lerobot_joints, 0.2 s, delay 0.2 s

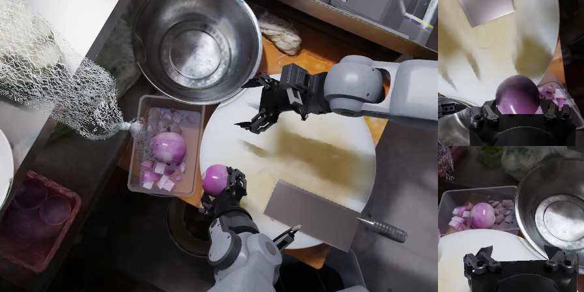R joints -130 -67 87 92 105 -27 -9, 551 97 137, 28 57 -77, 90 -44 0, 88. L joints 81 74 -39 -139 -27 20 11, 400 194 147, 52 3 -85, -49 83 -27, 73. Camera 337 207 1012, 15 -4 -99, -27 -96 0
{"right_j1.pos": -130.3, "right_j2.pos": -66.9, "right_j3.pos": 87.5, "right_j4.pos": 91.6, "right_j5.pos": 105.4, "right_j6.pos": -27.5, "right_j7.pos": -9.1, "right_grip.pos": 98, "left_j1.pos": 81.1, "left_j2.pos": 73.6, "left_j3.pos": -39.3, "left_j4.pos": -139.4, "left_j5.pos": -26.9, "left_j6.pos": 19.8, "left_j7.pos": 10.7, "left_grip.pos": 81}

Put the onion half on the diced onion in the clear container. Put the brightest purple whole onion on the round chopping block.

{"right_j1.pos": -125.8, "right_j2.pos": -61.6, "right_j3.pos": 82.6, "right_j4.pos": 91.8, "right_j5.pos": 103.4, "right_j6.pos": -28.2, "right_j7.pos": -14.9, "right_grip.pos": 100, "left_j1.pos": 85.9, "left_j2.pos": 76.8, "left_j3.pos": -50.5, "left_j4.pos": -136.1, "left_j5.pos": -30.2, "left_j6.pos": 21.5, "left_j7.pos": 13.3, "left_grip.pos": 37}
